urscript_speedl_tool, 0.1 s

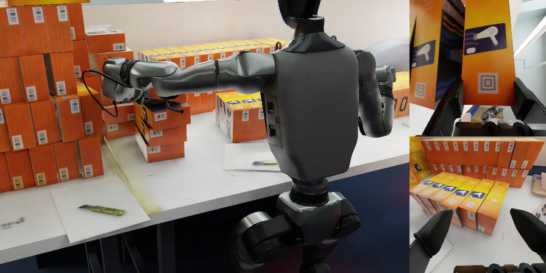R 399 353 1244, -67 28 69, 73 6 68, 82. L -136 323 1088, 48 24 84, 23 -96 15, 48. Camera 538, 0 40 92, 100 0 0

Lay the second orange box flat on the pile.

speedl(in_tool([0.000, 0.000, 0.000, 0.00, 0.00, 0.00]), a=5) # right
rq_move(0) # right
speedl(in_tool([0.000, 0.000, 0.000, 0.00, 0.00, 0.00]), a=5) # left
rq_move(238) # left
